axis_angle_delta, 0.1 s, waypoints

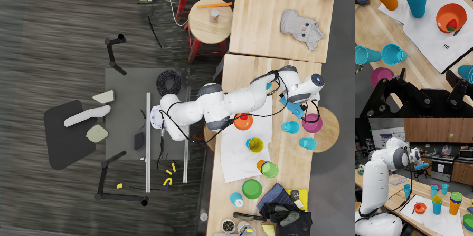R 619 59 216, -12 -33 -94, -70 70 -16, 88. Camera 54 -4 2015, -2 0 -100, 100 0 -2

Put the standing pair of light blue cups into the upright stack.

position: 2.8 -5.9 -1.7; rotation: 0.76 -0.37 -0.53 16.7
